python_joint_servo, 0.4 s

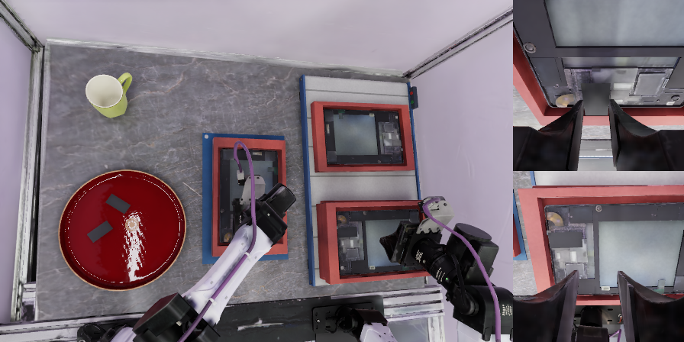R joints -7 68 77 -70 -3 -5, 241 -323 226, 49 0 -87, 1 -100 0, 39. L joints -46 123 99 -64 -2 -46, 259 6 47, 4 0 -100, 0 -100 0, 25. Camera 307 171 900, 13 -23 -96, -1 -97 23
right.servo_j([-0.113, 1.187, 1.340, -1.223, -0.049, -0.089])
right.gripper.move(0.039)
left.servo_j([-0.807, 2.146, 1.724, -1.126, -0.038, -0.810])
left.gripper.move(0.025)

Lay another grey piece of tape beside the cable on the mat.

right.gripper.move(0.040)
left.servo_j([-0.805, 2.152, 1.687, -1.093, -0.042, -0.809])
left.gripper.move(0.037)
